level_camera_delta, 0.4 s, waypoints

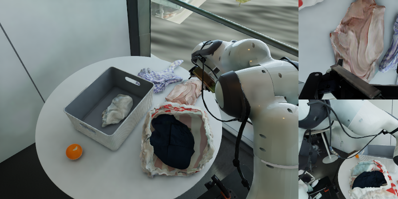R 248 839 830, -33 91 25, -69 -41 59, 88. Camera 969, 0 76 65, 100 0 0

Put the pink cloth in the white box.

R523517527504501501499
